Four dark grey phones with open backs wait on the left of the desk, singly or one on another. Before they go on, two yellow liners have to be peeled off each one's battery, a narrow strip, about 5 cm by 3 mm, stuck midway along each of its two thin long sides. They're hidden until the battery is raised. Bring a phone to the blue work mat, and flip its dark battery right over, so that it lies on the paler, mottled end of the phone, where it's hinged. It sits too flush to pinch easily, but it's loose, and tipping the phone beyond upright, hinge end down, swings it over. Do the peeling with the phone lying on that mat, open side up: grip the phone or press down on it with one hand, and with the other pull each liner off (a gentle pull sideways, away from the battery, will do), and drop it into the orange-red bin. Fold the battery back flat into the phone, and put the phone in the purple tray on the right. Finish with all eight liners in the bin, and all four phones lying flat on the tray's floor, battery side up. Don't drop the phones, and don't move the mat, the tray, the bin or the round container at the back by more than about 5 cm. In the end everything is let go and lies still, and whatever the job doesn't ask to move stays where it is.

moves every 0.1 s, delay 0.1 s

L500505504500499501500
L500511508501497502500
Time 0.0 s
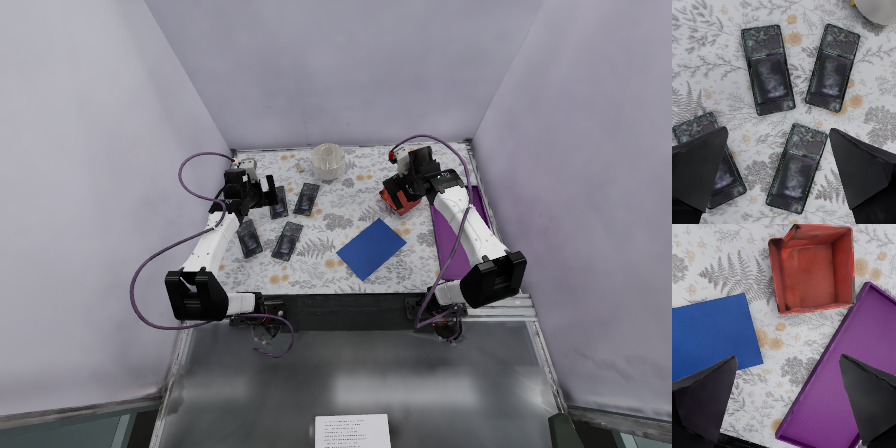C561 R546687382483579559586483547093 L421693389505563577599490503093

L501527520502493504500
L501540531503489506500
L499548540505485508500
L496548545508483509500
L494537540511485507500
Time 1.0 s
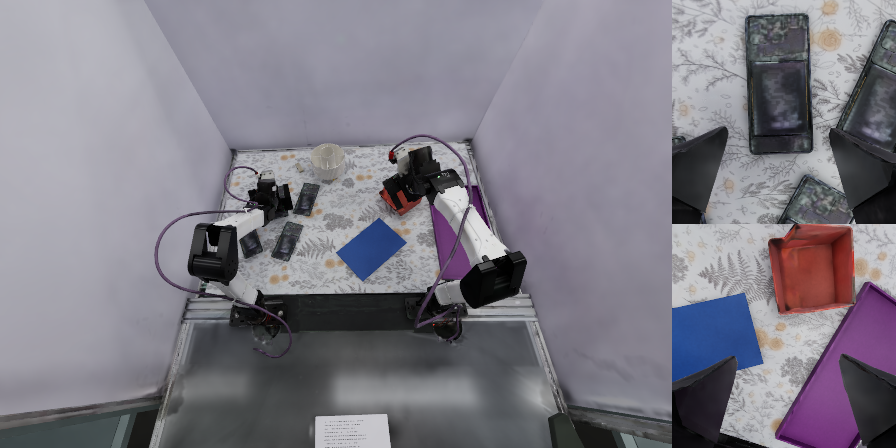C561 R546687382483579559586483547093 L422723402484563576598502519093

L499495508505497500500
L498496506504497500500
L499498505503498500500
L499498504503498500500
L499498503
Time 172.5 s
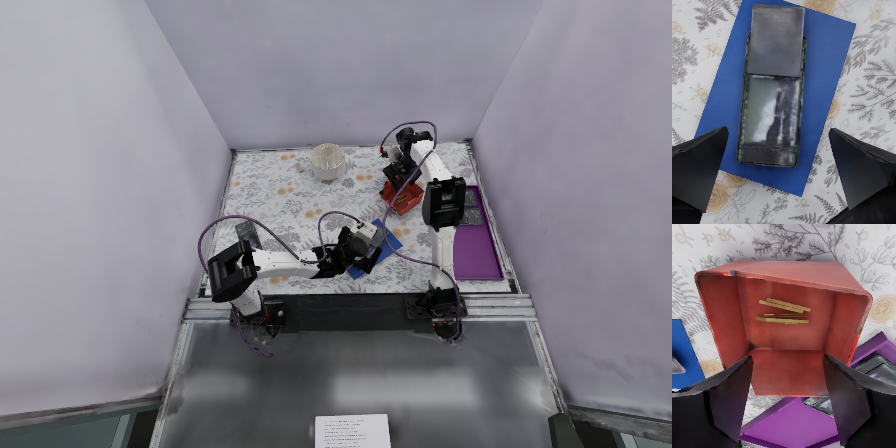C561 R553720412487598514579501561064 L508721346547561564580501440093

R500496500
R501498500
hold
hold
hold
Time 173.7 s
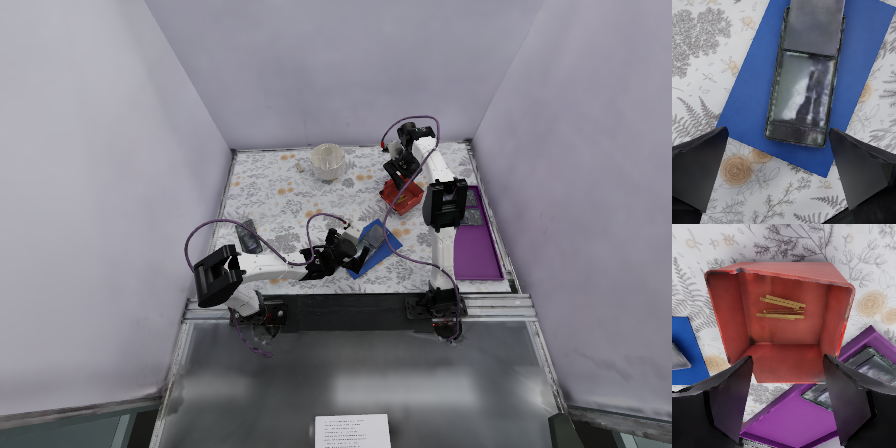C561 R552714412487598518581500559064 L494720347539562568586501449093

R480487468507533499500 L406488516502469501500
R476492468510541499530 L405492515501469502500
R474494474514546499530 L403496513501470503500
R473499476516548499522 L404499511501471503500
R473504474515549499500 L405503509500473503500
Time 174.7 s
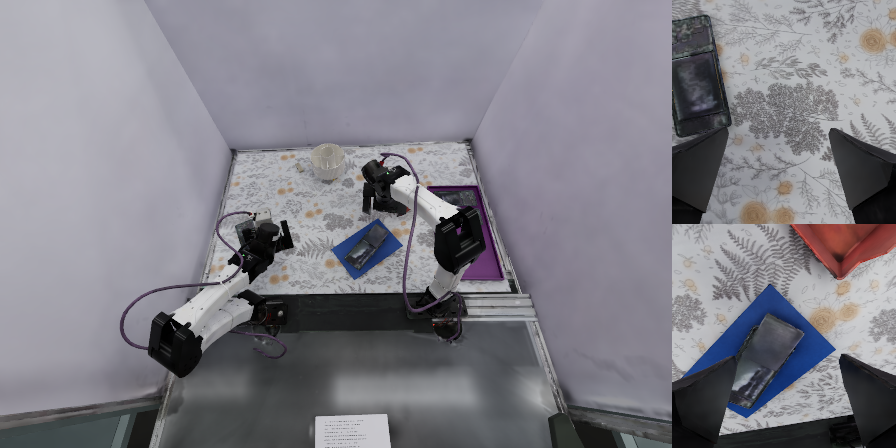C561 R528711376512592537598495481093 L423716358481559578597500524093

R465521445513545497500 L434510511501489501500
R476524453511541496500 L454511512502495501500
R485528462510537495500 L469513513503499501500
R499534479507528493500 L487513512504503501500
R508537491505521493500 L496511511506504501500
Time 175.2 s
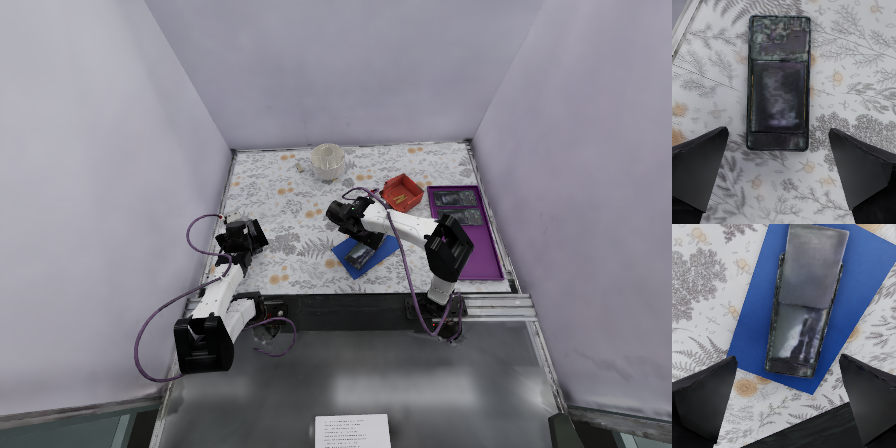C561 R509717355524589540583503445093 L399723359466563569590502543093

R513533498503513492500 L499504510506503502500
R512528502503508493500 L499499509506502502500
R509521505503505494500 L499495508506502502500
R509516505503503494500 L499495507505501501500
R508513505502502493500 L499496504504501501500
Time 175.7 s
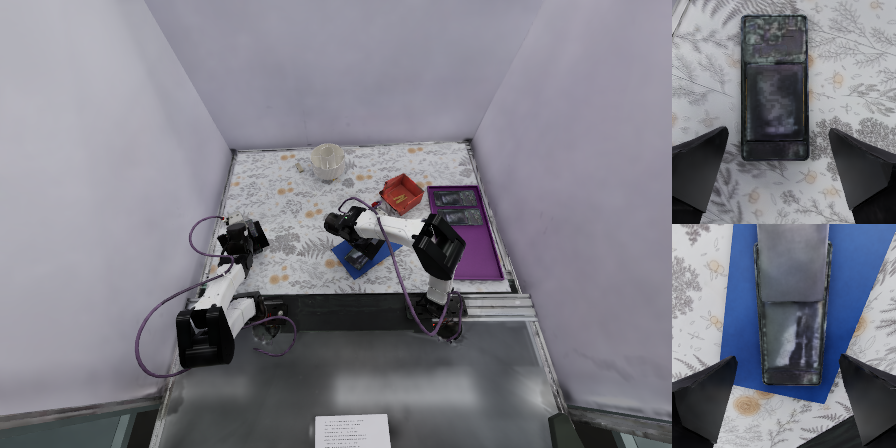C561 R510724352530588537575503434093 L399726360467562572591501541093

R509511504502501493500 L499496504503501501500
R510511503502501492500 L499498503
R510511503501501492500 L499498502
R509510502501501493500
R507506501500501495500
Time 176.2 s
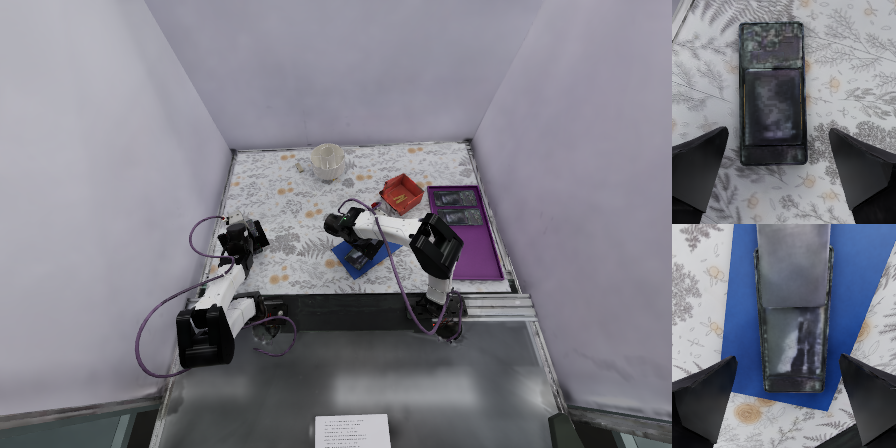C561 R510726354532586538574502433093 L399725361468560574592501539093

R505501500
R503499500
R502499499
R502499498
R501499498
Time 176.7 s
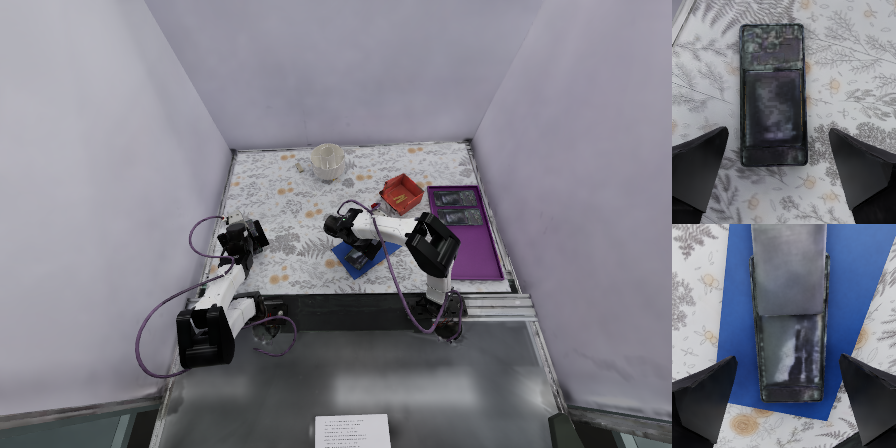C561 R512727354535585539574500433093 L399725362468559574592501539093

hold
hold
hold
hold
hold
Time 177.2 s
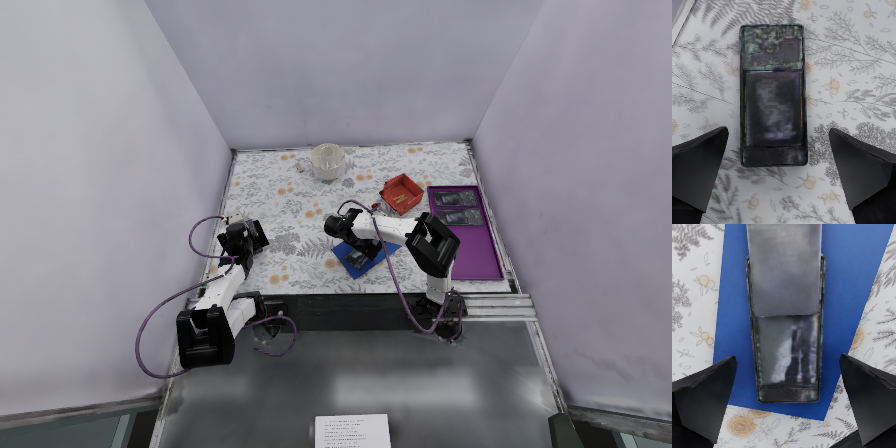C561 R512727354536585538574499433093 L399725362468559574592501540093

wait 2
R498502500 L500503499
R498504500 L499505499
R498509499 L498511498500499500500
R498515499 L497515498
R498518499 L497518500501498500500
R497520499 L497518502
R496516500 L497512505
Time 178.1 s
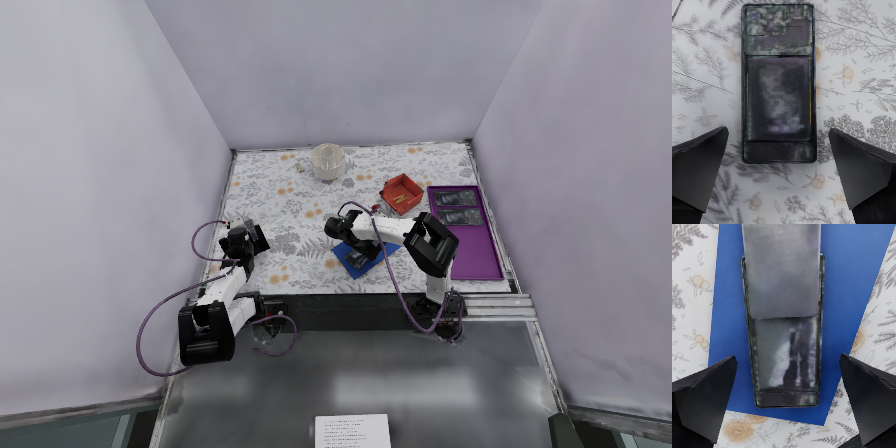C561 R513730353537585538574498433093 L399731359467561572591502541093

R496513500 L497508507504499500500
R496511500 L498502508505499501500
R496510500 L499500508504500501500
R497510500 L500499506
R498511500 L500499504
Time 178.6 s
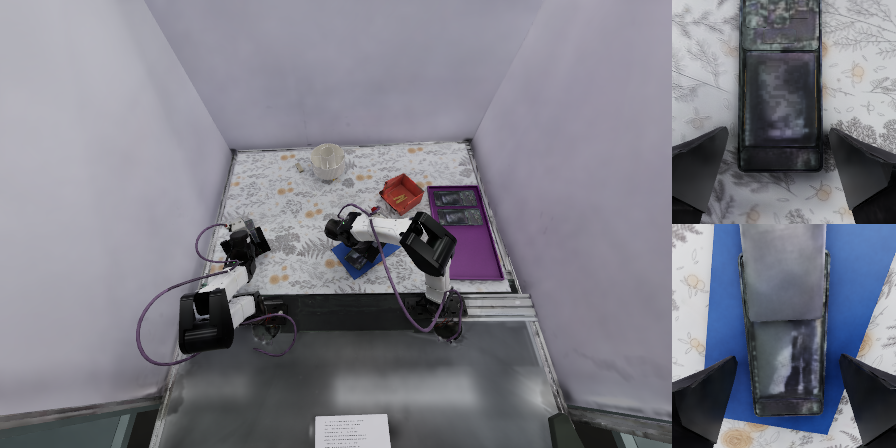C561 R512733354536585538574499433093 L398735360466560572591501542093

R499511499 L500499503
R499510500 L500500503
R498508500 L500500502
R498507500
R498506500
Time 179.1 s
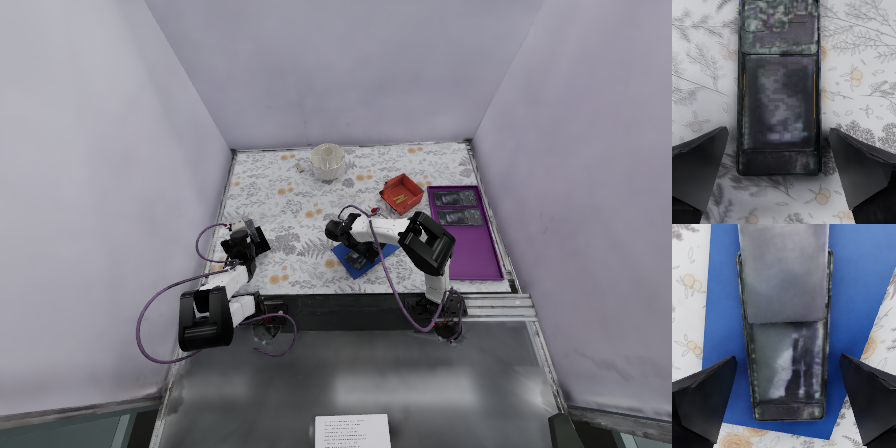C561 R512734354536585538574499433093 L398735360466560573591501542093

R499506500
R499506499
R499505499
R499503499
R499501500
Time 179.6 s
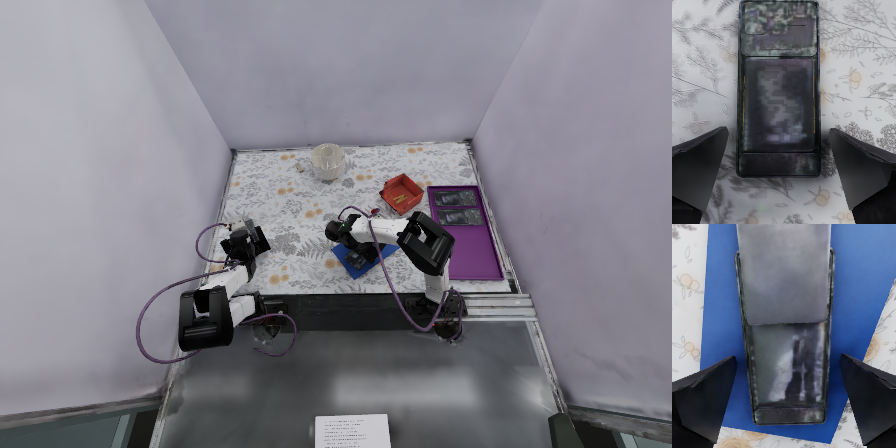C561 R512736354536585538574499433093 L398735361466559573591501542093

R499501499
hold
hold
hold
R500500499500500500465 L500501500500500500465
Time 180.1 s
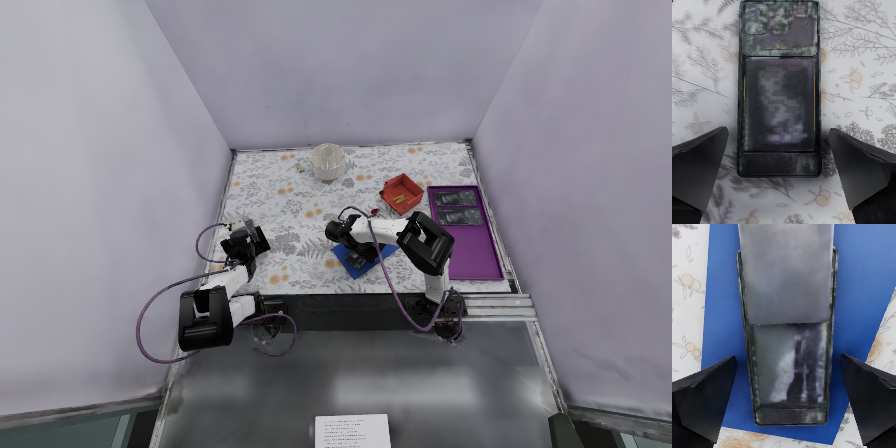C561 R512736354536585539574500433093 L398735361466559573591501542093

R500500499500500500465 L500501500500500500465
R500500499500500500475 L500500500500500500475
R500500500500500500483 L500500500500500500483
R500500500500500500483 L500500500500500500483
R500500500500500500483 L500500500500500500483
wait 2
R500497500 L500498500
R500495500 L500495500
R500488500 L500488500
R500481500 L500482500
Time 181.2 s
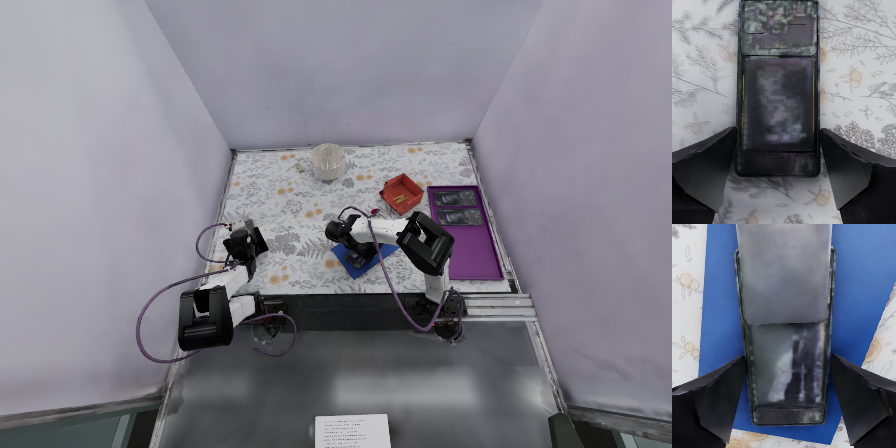C561 R512736354536585538574499433076 L398735360466559573591501542076

R500470501501500500490 L500472501499500501490
R500458502502499501490 L500463505500501503490
R502441509507499502490 L501455510498505509490
R504427513512499503490 L502450512496509515490
R510413519517498503490 L505450512491514524490
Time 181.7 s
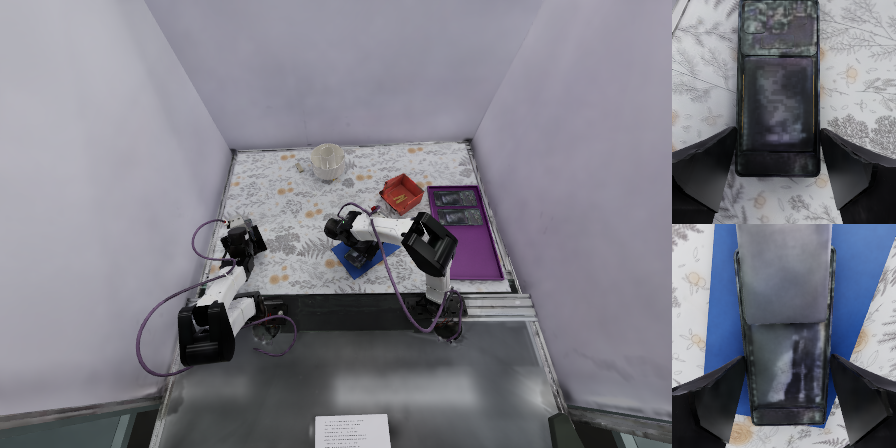C561 R512729353535585538574499433076 L398728359466561571592506539076

R516405524522498502490 L505451511488516530490
R523401528526497500490 L505454509487518535490
R527399530529497499490 L504457507485518538490
R530399532532497499490 L504460505485518539490
R533399535534498499490 L504460505485518540490
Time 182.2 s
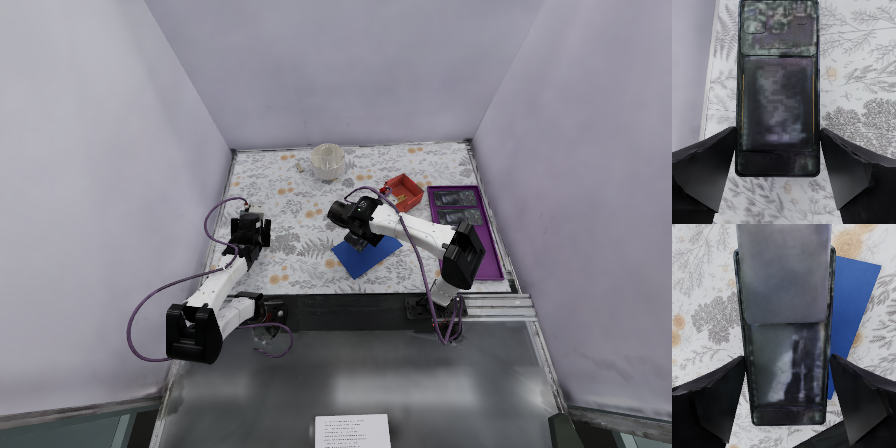C561 R514699359526577558575521437076 L404716363463560571590542510076

R536399537537498500490 L505460505486518540490
R536398538539499500490 L506460505487517540490
R534399537541499502490 L508462504487517540490
R532402536542500503490 L510462503488517540490
R531411533541501503490 L511464502488517540490
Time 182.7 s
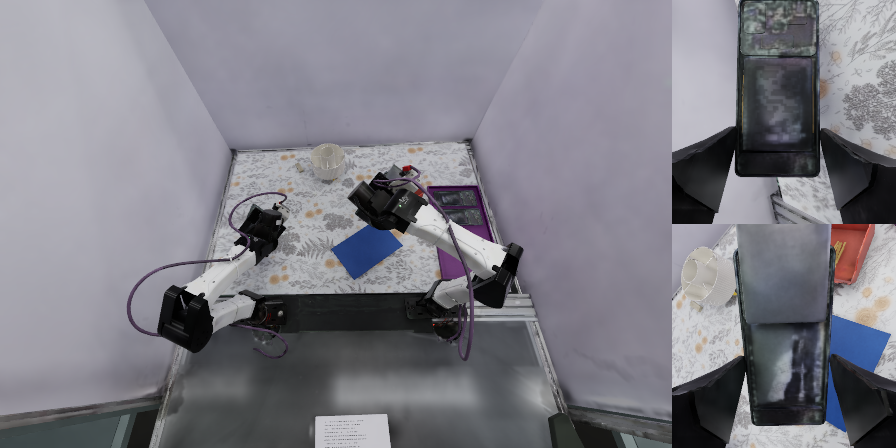C561 R523670368519553583577544454076 L411709364458557571560576474076

R530417531540501503490 L512465501488517540490
R528420529540501504490 L514466501488517540490
R527420527540501506490 L516467500488517540490
R527419523542501508490 L518469499488517540490
R526418519543499509490 L519470498488517540490
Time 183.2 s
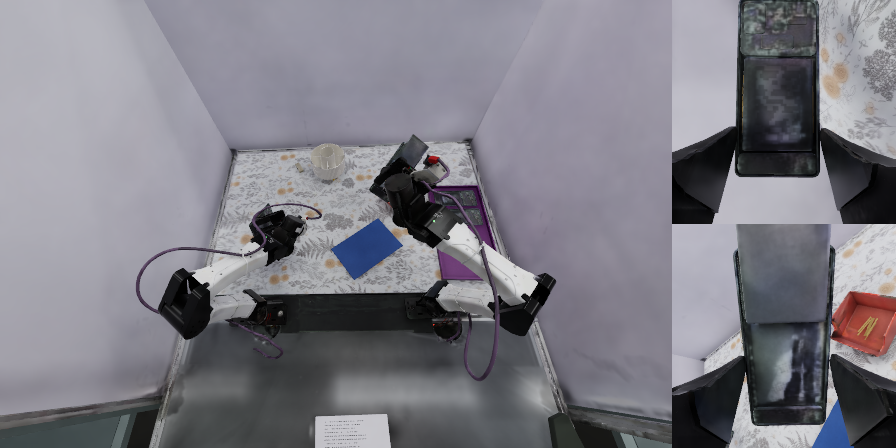C561 R534652377517519597577558475076 L419705364455551573510585448076

R526421515545496510490 L519472497488517539490
R527421512547495510490 L519473496489516539490
R528423507549494511490 L515474497492513533490
R527424501550492510490 L511475498494510528490
R524428495550491509490 L505475499498505519490
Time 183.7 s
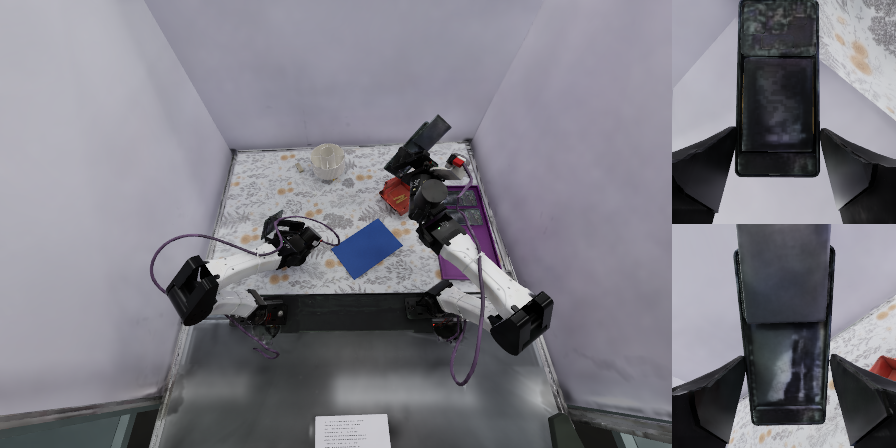C561 R547641386517481597572569501076 L429704362455546577460567437076

R522431489549491508490 L502476501501502513490
R514437485543491506490 L506477500502498502490
R509441481538492506490 L511478500502496495490
R505447479530493504490 L524478498501494482490
R504450477524495504490 L532482495500492472490
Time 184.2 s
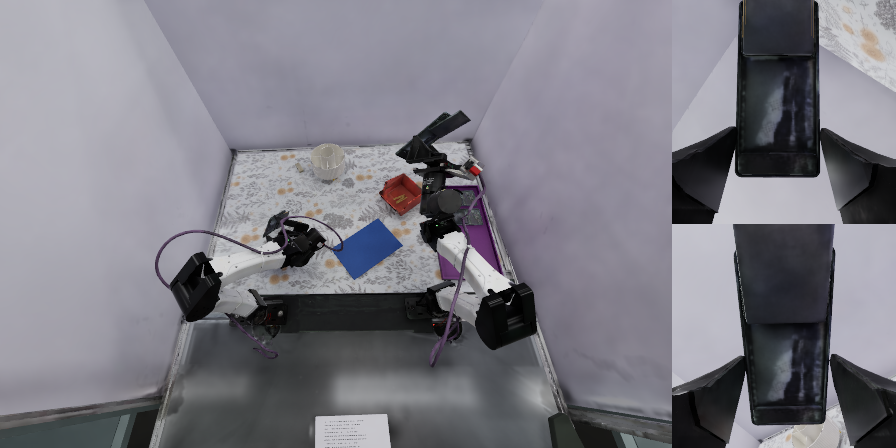C561 R553636390515455588569569523076 L432701362455546577456563436076

R508457478515499504490 L540488491497491463490
R512465481507501505490 L542493488495489459490
R518469483498505506490 L544498485493489457490
R524470484491509508490 L547501484493488456490
R529471485487512510490 L551504483492488455490
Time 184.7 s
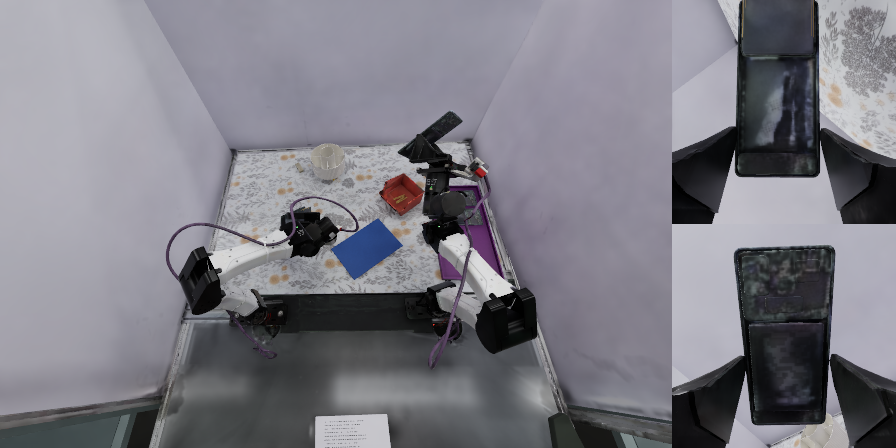C561 R555633388517455588567571523076 L449698361474564572492573432076

R531479487483513510490 L555506484492488454490
R532494489478513510490 L559507484493489453490
R531505491475513510490 L565507485494489451490
R532513489473514510490 L572507486495488449490
R535517487473515511490 L576508487495488447490
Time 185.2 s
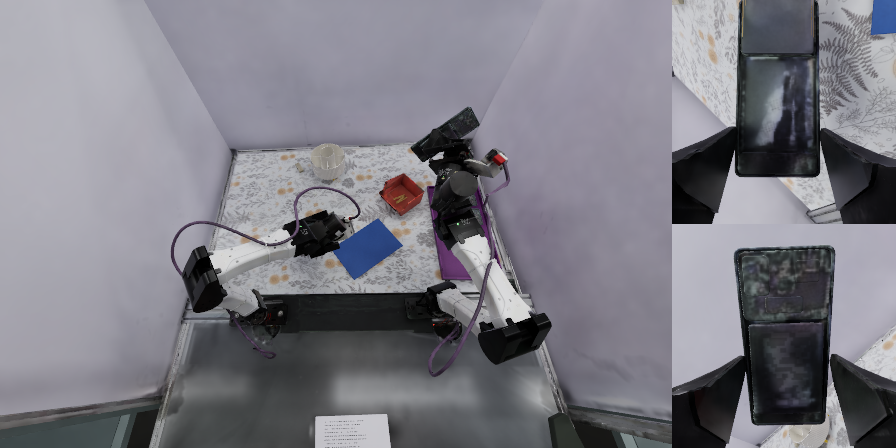C561 R563631385532483593561579493076 L467703355502577563534559427076

R539523485472517511490 L578514486494488448490
R540529484471517511490 L579519485494489448490
R541541482468518512490 L579520486494490450490
R541547479467518512490 L579518489495490451490
R541553475467518513490 L568515494497491457490
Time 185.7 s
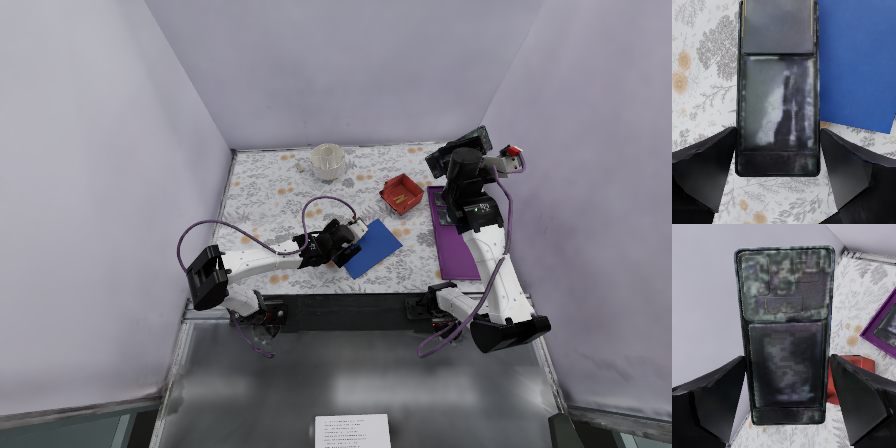C561 R578647380552530580545570445076 L491717348535573559567525430076

R539556473468518513490 L558512498499492463490
R536560472469517513490 L543508501500495472490
R534559472472516513490 L533504504501496478490
R532558474475515511490 L526497505502498483490
R532561476477514510490 L521493504502498485490
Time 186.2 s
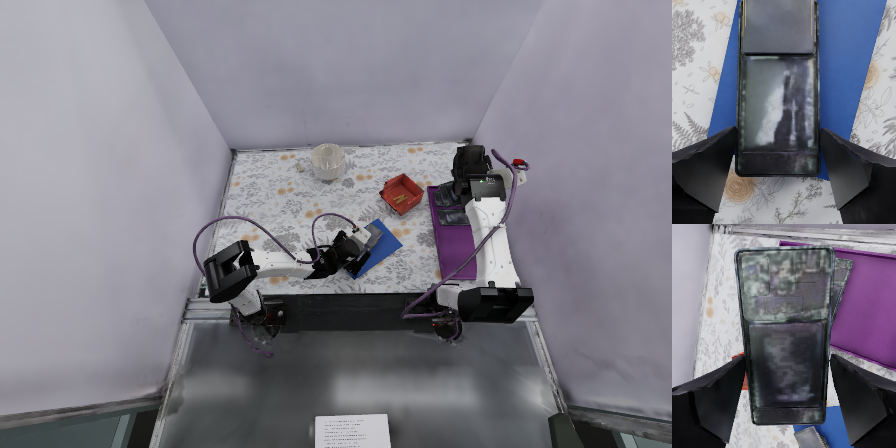C561 R591673371558567546523541412076 L500729346545566560575509434076

R529568478478513509490 L518488503502499488490
R528570480479512508490 L516486503502499489490
R527567484483511506490 L515485502501500491490
R526564489486509504490 L514487502501500492490
R524555498492507502490 L512488501501500493490
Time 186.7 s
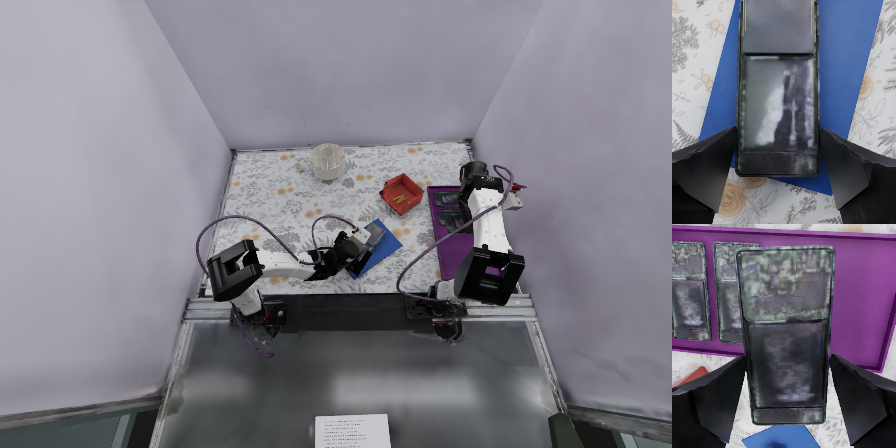C561 R601703360553584507504506400076 L502730347548563561576506435076

R522548505496505500490 L512488501501500493490
R519536512501503499490 L511488501500500493490
R517528515504501498490 L509490501500500494490
R515517515505500497490 L507492501500500496490
R513511514505500497490 L505493501
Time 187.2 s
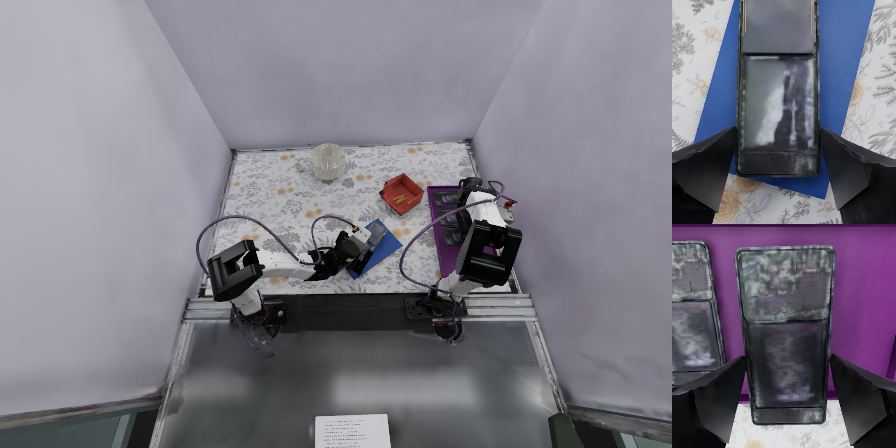C561 R604723358550587494498495400076 L504728347551561561576503435076

R512503512505500497490 L503494501
R511499509504500497490 L503494501
R510496506504500497490 L502495501
R509495505503500497490 L502495501
R509495504502500498490 L502495501
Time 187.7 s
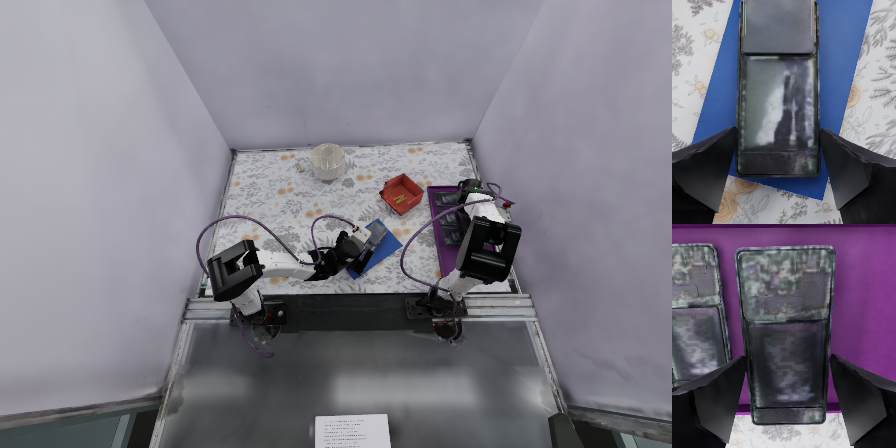C561 R605727360550586497498498400076 L504728347551561561576502435076

R509494504502500498490 L502495501
R508495503502500498490 L502495501
R506495504 L502496501
R504495504 L501497500
R503495503
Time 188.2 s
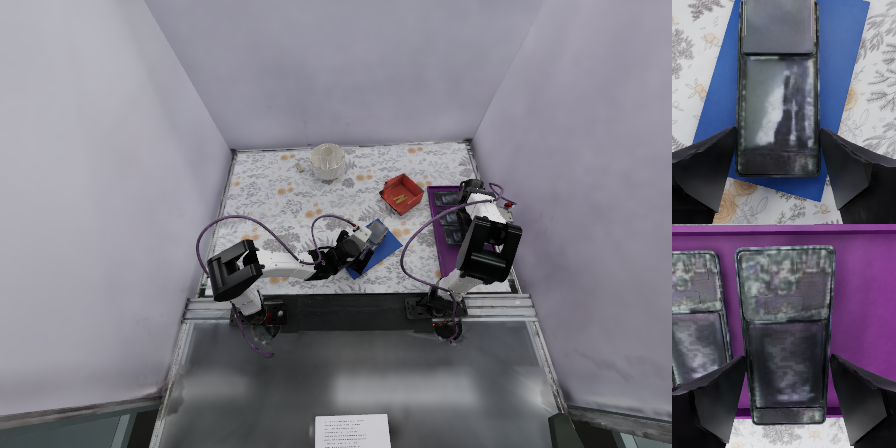C561 R607727360551586497498498400076 L505727347552560561576501435076

R503495502
R502496502
R502496503
R502496503
R502496502
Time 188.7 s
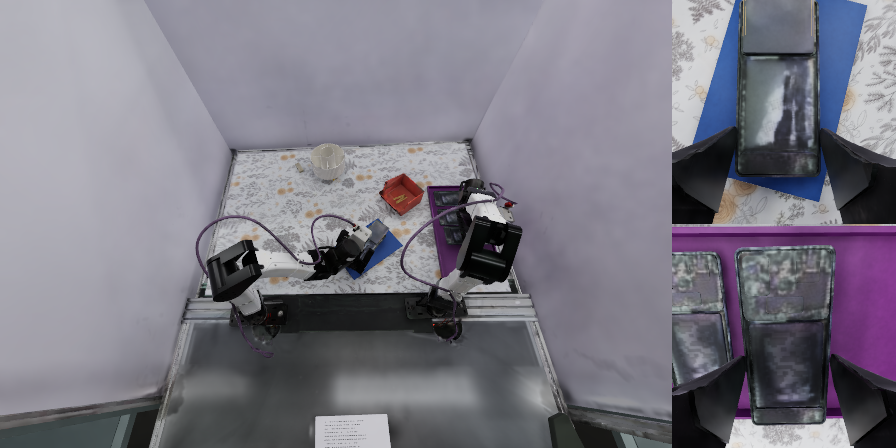C561 R607726360551586498498498400076 L505727347552559561576501435076

R501497501
hold
hold
hold
hold
hold
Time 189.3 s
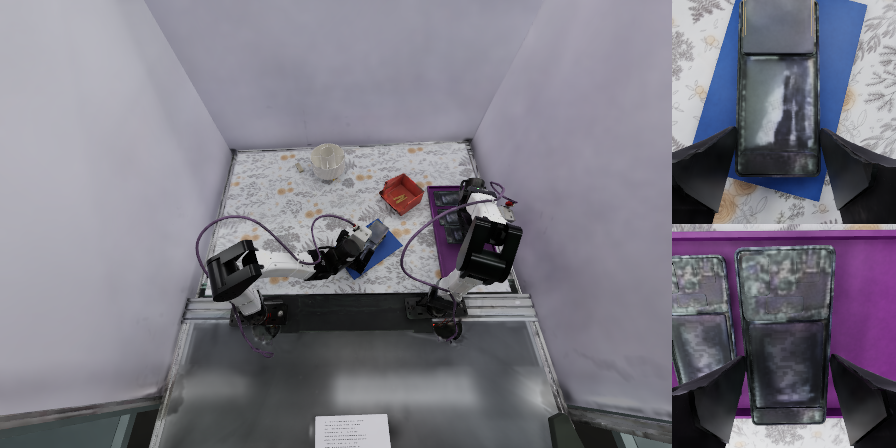C561 R608725361552586498498499400076 L505727347552560561576501435076

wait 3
R499502499 L499502501
R499503499 L499503501
R499507499 L499508501
R498511498 L499512500
R498516498 L500517500
R497521496 L499523500
R497524494 L497528499
R497524494 L494532498
R497524495 L491531496498500503490
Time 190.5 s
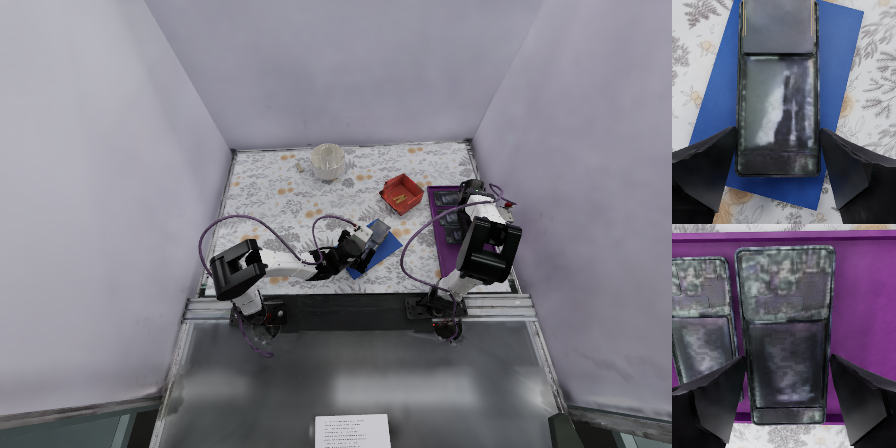C561 R608727361553585500498502400076 L507728348553558562576500435076

R497524495497501501490 L490529495498500504490
R496525494497501501490 L490525495498500504490
R496525493496501501490 L490523495498500504490
R496523493497500501514 L489522495498500503490
R496521493497500501512 L489523495498500504490
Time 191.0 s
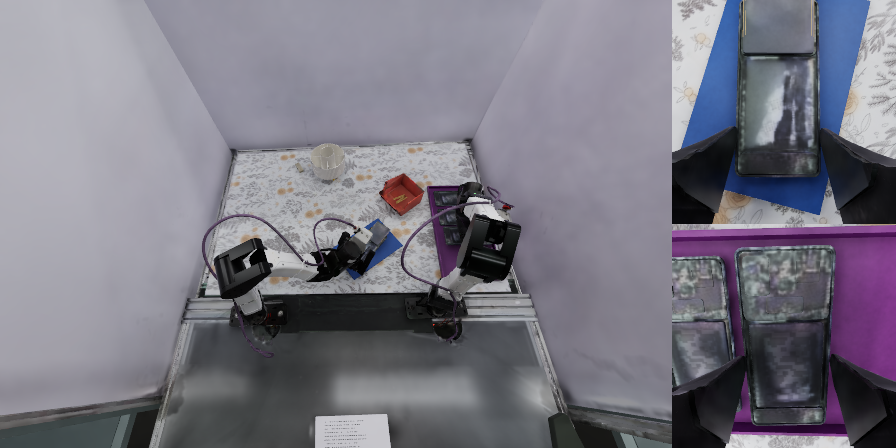C561 R608731362553585500497502400076 L507731347553558562576500435076

R496518493497500502511 L489522495498500504490
R495516492496500502500 L490521496498500503490
R494516490495500503500 L491521496498500503490
R493516490495500503500 L491521496498500503490
R493515490495500503500 L491519496498500504490
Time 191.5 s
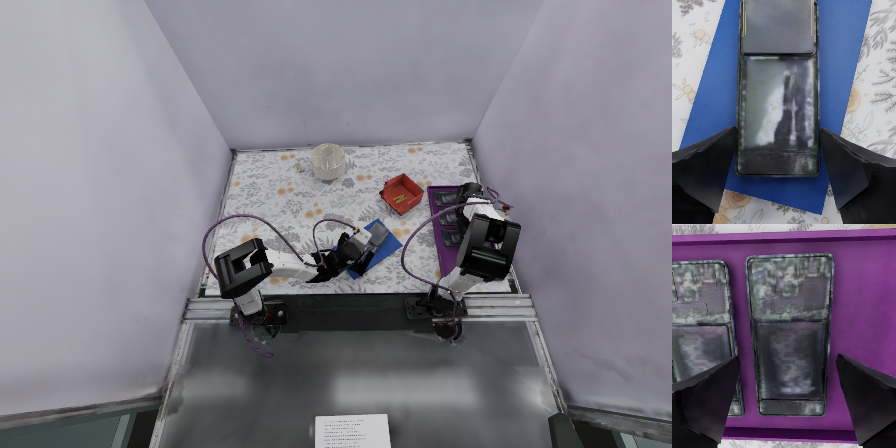C561 R609732362554584501497503400088 L505733347552559561576501435076

R493514491496500503500 L495511498
R494505493497500502500 L495508498
R496495497 L495508498498500503490
R496485498 L495508498498500502490
R496477499 L495507498
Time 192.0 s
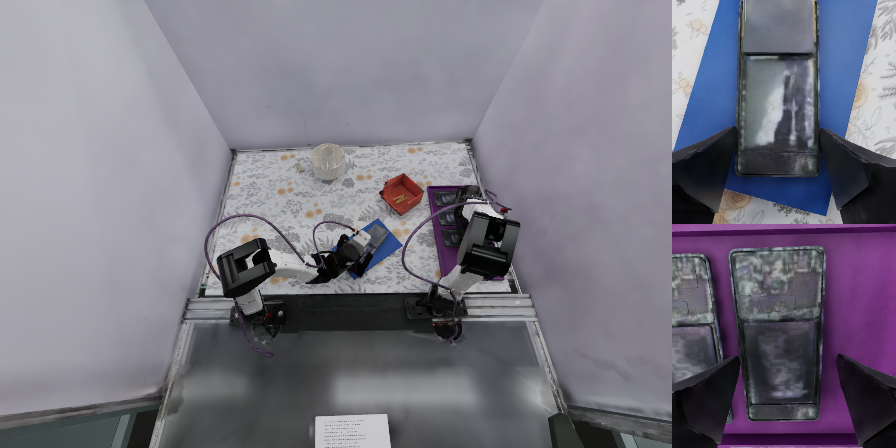C561 R608734360553585498497500400088 L505734347552559562576501435076

R493470500499497501500 L495507497
R490466502500494501500 L496507497498500503490
R480470503499486501477 L496507497498500503490
R472477502497479502477 L496507497498500503490
R463484501494469503483 L496507497498500503490
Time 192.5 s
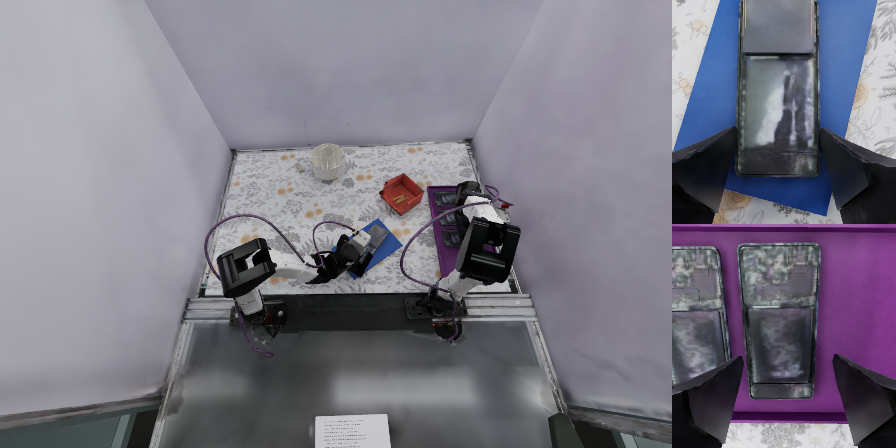C561 R605727360553585500502499400074 L505734347553559562576501435076

R458489500492463504500 L496507497498500503490
R454494497490458504500 L496506498498500503490
R453497496488455504500 L496506498
R453498496488452504500 L496506498
R454498497488450505500 L496506498
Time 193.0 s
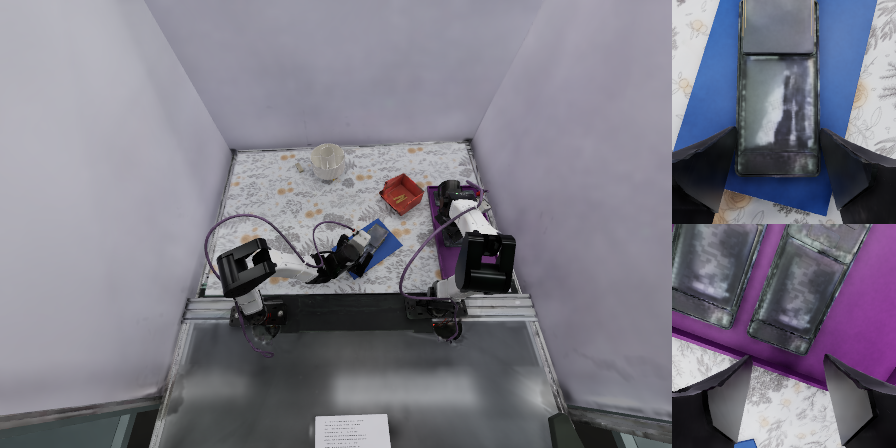C561 R590724362548586516544491411065 L505734347553559562576501435076

R453498497488448505500 L496506498
R453497497488447505500 L496506498
R452497498488446505500 L496506498
R452497497488445505500 L496506498
R452497497488445505500 L496506498
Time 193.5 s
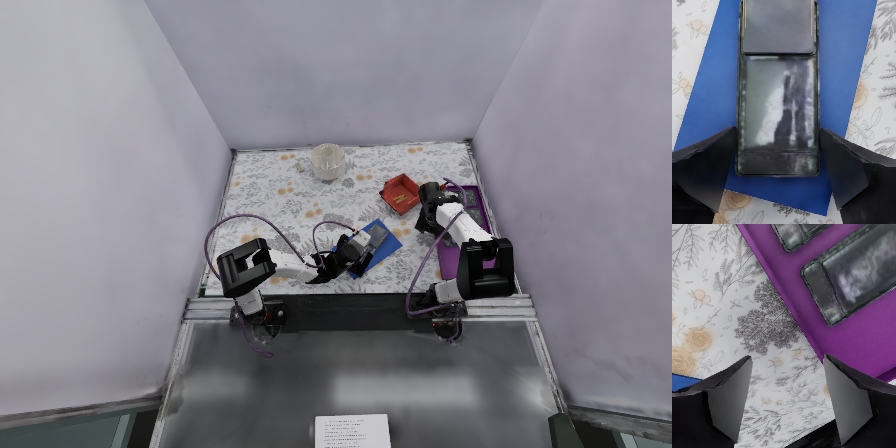C561 R574724361532591527587483453065 L505734347553559562576501435076

R452496497488445505500 L496506498
R451495499489446506500 L496506498
R451494501489447506500 L496506498
R450493503490448506500 L496506498
R449492502491450506500 L496506498
